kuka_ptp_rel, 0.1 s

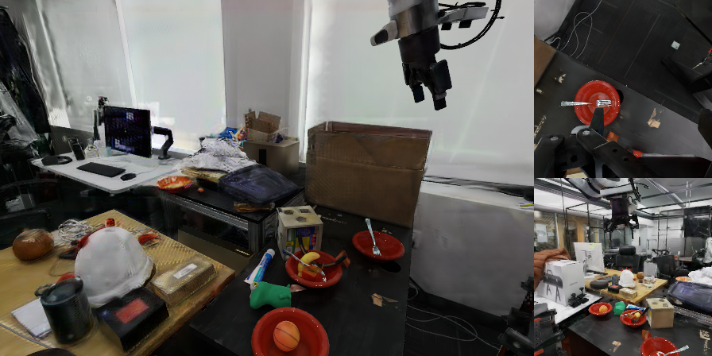R joints -9 -5 6 -117 -23 100 -44, 473 -123 553, -22 -39 -89, -74 67 -10, 88. Camera 244 584 604, 71 -61 -35, -65 -76 1

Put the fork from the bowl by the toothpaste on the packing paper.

PTP_REL {A1 -3.92, A2 3.77, A3 3.12, A4 1.70, A5 -1.10, A6 2.04, A7 -5.69}
